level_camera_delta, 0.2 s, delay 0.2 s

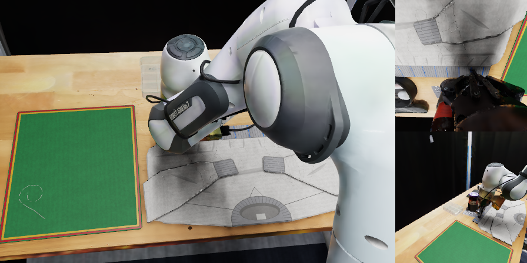R 12 835 586, -1 99 14, -99 1 -12, 0. Camera 856, 6 81 58, 100 -8 0

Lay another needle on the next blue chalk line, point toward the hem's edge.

R501500501500500500522
